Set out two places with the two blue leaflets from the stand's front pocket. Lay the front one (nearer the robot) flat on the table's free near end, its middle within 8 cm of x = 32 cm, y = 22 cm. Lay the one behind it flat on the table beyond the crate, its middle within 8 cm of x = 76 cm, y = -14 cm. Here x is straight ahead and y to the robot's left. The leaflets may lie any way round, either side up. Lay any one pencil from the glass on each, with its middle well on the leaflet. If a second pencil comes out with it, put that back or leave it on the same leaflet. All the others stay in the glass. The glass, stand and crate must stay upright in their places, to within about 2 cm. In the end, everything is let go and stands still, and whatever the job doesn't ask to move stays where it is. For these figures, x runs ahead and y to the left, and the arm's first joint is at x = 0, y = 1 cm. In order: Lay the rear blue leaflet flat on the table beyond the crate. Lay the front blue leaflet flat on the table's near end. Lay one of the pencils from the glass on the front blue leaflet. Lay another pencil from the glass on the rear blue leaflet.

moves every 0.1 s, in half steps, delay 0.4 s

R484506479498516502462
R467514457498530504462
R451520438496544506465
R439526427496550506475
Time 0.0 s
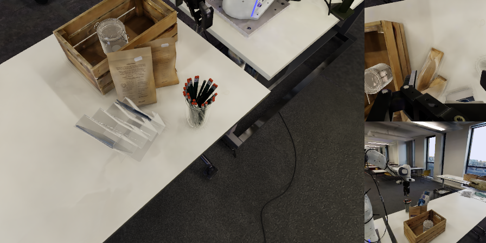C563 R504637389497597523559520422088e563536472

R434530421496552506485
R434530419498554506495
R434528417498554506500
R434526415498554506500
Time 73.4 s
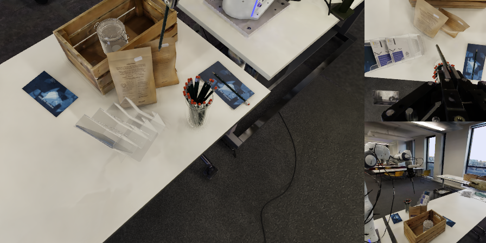C563 R492599360481598511567505574006e553537462

R422524500498494504494
R422528500498494502494
R420530500498494502494
R410532501498494504494
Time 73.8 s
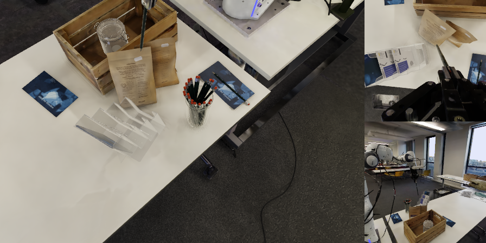C563 R480602362480597511565505576006e550538460

R424528500
R422530500498496502494
R420534500500494502494
R409536503500494504494
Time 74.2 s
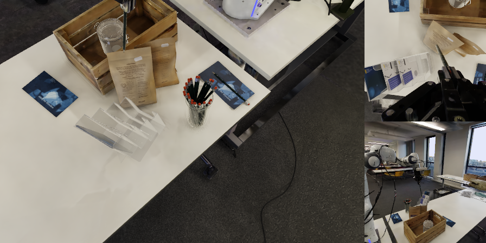C563 R471606364479597512564505577006e547538458

R424532500498496504494
R422534500498496502494
R420536500498494502494
R411540503500494504494
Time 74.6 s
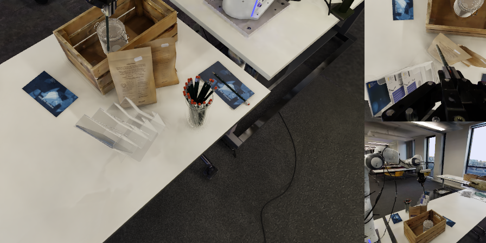C563 R460611366478597513563504578006e542540456

R424534500
R424538500
R420540500498496502494
R411544503498494502494
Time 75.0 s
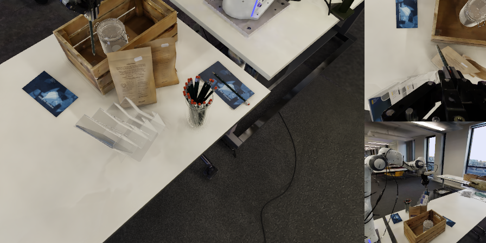C563 R448617368477596514561503579006e537542453

R424538500498494502494
R422540502
R420542500500496504494
R413546503500496504494
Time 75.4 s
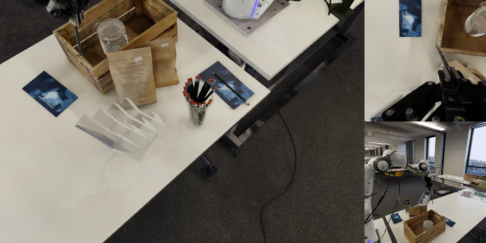C563 R437622370477596515560502580006e531545450

R428540500
R424544500498496504494
R420544500498496504494
R411548503498494504494
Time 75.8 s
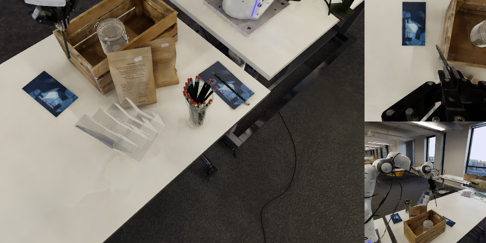C563 R427629372476596516559501581006e525548447

R426540500
R422544502498496502494
R420546502500496504494
R411548503500496504494
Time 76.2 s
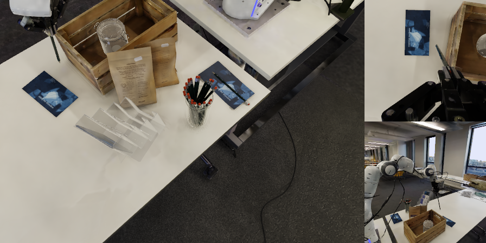C563 R419634374475595517558501581006e520552445

R424542500
R422546500
R418548500498496504494
R409552503498494504494
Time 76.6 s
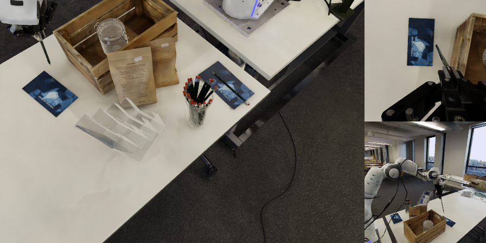C563 R407642377474595518557500582006e513558442

R428540498498496504494
R428548498
R428556498498496504494
R430556499498496504494
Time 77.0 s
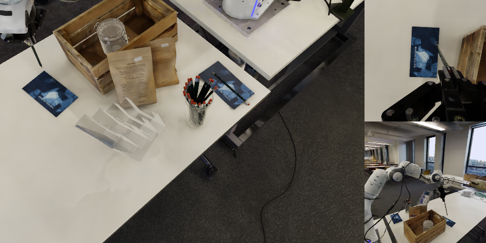C563 R398648378474595519556499583006e507565440

R442572497
R452584496
R466564493
R493560481
